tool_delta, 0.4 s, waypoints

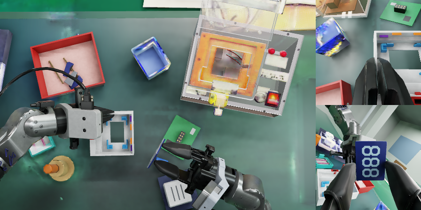R 18 684 16, -91 -23 35, 41 -61 68, 36. L -85 774 99, 76 62 20, 1 29 -96, 3. Camera 859, 1 99 15, 100 -1 0

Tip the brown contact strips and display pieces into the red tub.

R506499503500504499497 L469525547475502477497
